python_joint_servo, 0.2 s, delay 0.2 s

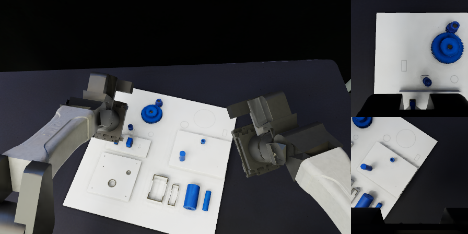R joints 14 72 59 -53 0 0, 244 -187 137, 40 10 -91, 26 -97 0, 28. L joints -16 110 74 -29 2 3, 392 136 38, 40 -14 -91, -32 -95 0, 6. Camera 2 10 820, 49 -5 -87, -9 -100 0
right.servo_j([0.253, 1.255, 1.029, -0.917, 0.000, -0.004])
right.gripper.move(0.028)
left.servo_j([-0.276, 1.921, 1.298, -0.510, 0.028, 0.044])
left.gripper.move(0.006)

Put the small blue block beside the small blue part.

right.servo_j([0.256, 1.262, 1.029, -0.912, -0.004, -0.004])
right.gripper.move(0.027)
left.servo_j([-0.274, 1.940, 1.303, -0.503, 0.031, 0.045])
left.gripper.move(0.000)
